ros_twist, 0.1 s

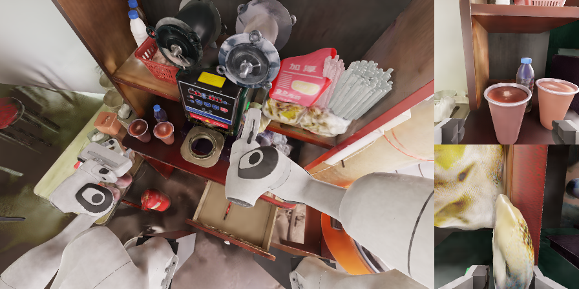R 475 5 480, 98 -9 -17, -17 3 -98, 26. L 399 529 307, 92 -31 -24, -32 -95 0, 77. Camera 138 82 991, 42 4 -91, 11 -99 0

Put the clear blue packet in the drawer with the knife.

right_twist: {linear: {x: 0.001, y: 0.001, z: 0.004}, angular: {x: -0.06, y: 0.00, z: 0.01}}
right_gripper: {position: 0.021}
left_twist: {linear: {x: 0.000, y: 0.000, z: 0.000}, angular: {x: 0.00, y: 0.00, z: 0.00}}
left_gripper: {position: 0.078}
